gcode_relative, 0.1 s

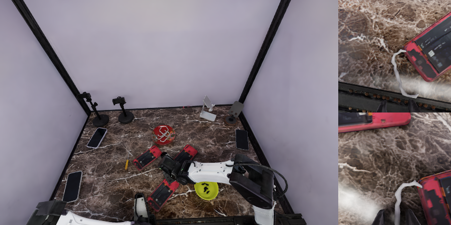R 257 -30 15, 44 25 -86, 51 -86 1, 25. L 44 86 62, 45 10 -89, 19 -98 -1, 28. Camera -63 -41 826, 68 0 -73, -3 -100 -3

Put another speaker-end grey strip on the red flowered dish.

T1 G91 G1 X0.0 Y0.0 Z0.0 A0.0 B0.0 C0.0 S21.3
T2 G91 G1 X0.0 Y0.0 Z0.0 A0.0 B0.0 C0.0 S28.3
